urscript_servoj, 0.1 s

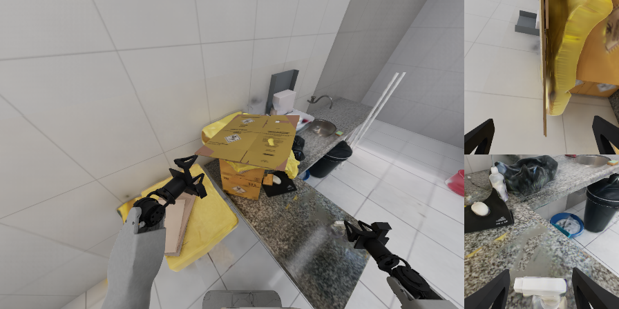R joints 48 -32 -21 119 -37 -7 -2, 378 -467 193, 94 -4 -35, -4 -100 1, 56. L joints -13 16 7 -133 -49 -13 39, 503 190 428, 86 -50 -8, -17 -13 -98, 89. Torso joints -255. Base. Camera 155 60 830, 72 0 -70, 0 -100 0
servoj([0.8460, -0.5546, -0.3616, 2.0700, -0.6536, -0.1210, -0.0268]) # right
rq_move(96) # right
servoj([-0.2341, 0.2732, 0.1262, -2.3244, -0.8623, -0.2327, 0.6825]) # left
rq_move(4) # left
set_torso([-0.255])
set_base([0.000, 0.000, 0.0000])

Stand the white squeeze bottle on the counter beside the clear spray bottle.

servoj([0.7855, -0.5579, -0.3225, 2.0528, -0.6516, -0.1557, -0.0267]) # right
rq_move(97) # right
rq_move(0) # left
